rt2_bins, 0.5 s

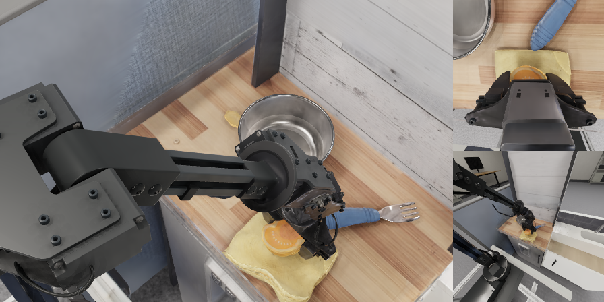R 252 -12 41, 9 10 -99, 3 -99 -10, 43. Camera 21 -166 620, 36 41 -84, 75 -66 0

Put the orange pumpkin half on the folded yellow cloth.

0 128 128 129 128 128 128 0
